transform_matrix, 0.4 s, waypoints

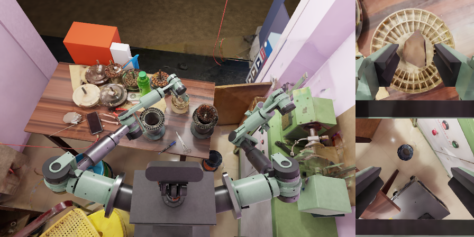R 405 -460 202, 1 -1 -100, -70 -71 1, 75. L 638 -38 115, 26 -18 -95, -48 -88 4, 43. Camera -153 3 1345, 46 -1 -89, 1 -100 2
right matrix: 0.710 -0.704 0.007 0.405 -0.704 -0.710 -0.014 -0.460 0.015 0.005 -1.000 0.202; gripper: 0.075
left matrix: 0.840 -0.478 0.257 0.638 -0.445 -0.877 -0.180 -0.038 0.311 0.037 -0.950 0.115; gripper: 0.043

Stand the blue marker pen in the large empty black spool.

left matrix: 0.813 -0.491 0.314 0.592 -0.447 -0.871 -0.205 -0.032 0.374 0.026 -0.927 0.136; gripper: 0.040
